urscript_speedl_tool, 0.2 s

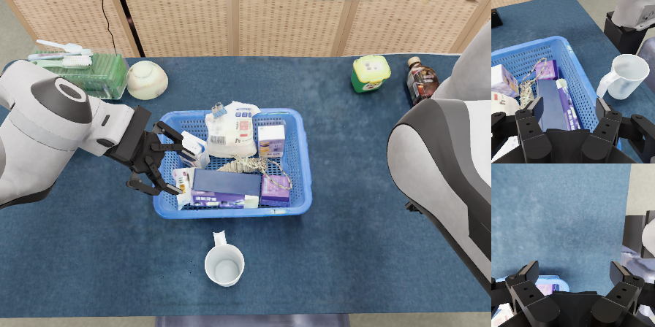R 265 547 230, 1 100 -3, 2 -3 -100, 85. L -126 656 291, 72 67 -18, -31 8 -95, 64. Camera 846, 0 90 43, 100 0 0

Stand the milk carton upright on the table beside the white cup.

speedl(in_tool([0.000, 0.000, 0.000, 0.00, 0.00, 0.00]), a=5) # right
rq_move(0) # right
speedl(in_tool([-0.062, -0.130, -0.022, -0.17, -0.43, 0.16]), a=5) # left
rq_move(62) # left
